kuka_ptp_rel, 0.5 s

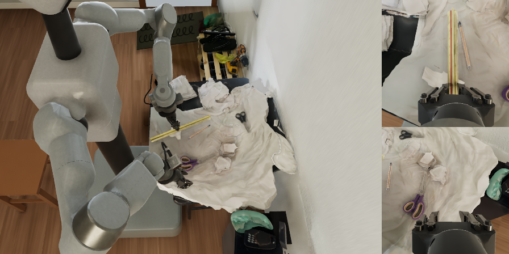R joints 61 29 -138 133 104 -5 31, 346 -204 155, 41 22 -88, 47 -88 0, 47. L joints 1 -51 77 -116 -137 -22 -75, 290 99 57, 17 7 -98, 40 -92 1, 20. Camera 347 -623 1239, 1 52 -85, 100 -1 0

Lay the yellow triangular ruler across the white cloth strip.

R: GRIP(47.1)
L: PTP_REL {A1 0.60, A2 -0.88, A3 4.37, A4 3.39, A5 0.35, A6 -0.41, A7 5.14}
L: GRIP(0.0)
